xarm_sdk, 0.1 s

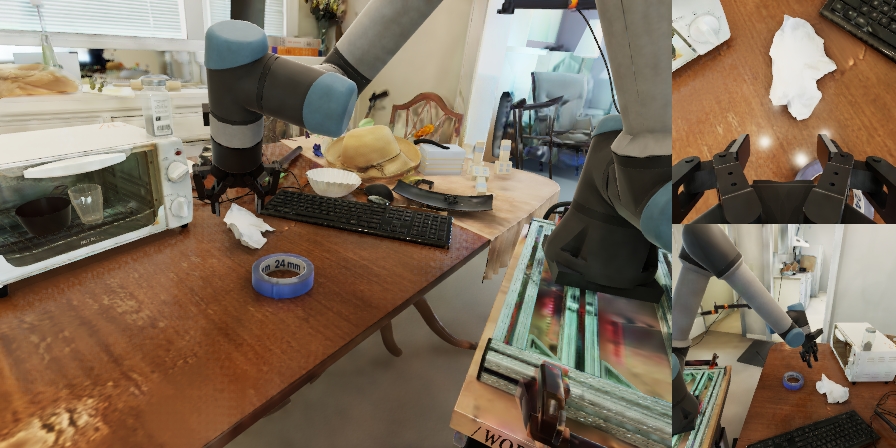R 590 99 120, 24 -33 -91, -80 -60 0, 60. Camera 241 653 388, 26 -87 -42, -95 -31 6
arm.set_servo_cartesian([590.2, 98.9, 119.8, 179.8, -23.9, -53.3])
arm.set_gripper_position(601)

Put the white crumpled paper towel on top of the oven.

arm.set_servo_cartesian([623.5, 75.2, 109.2, 180.0, -24.8, -65.7])
arm.set_gripper_position(603)
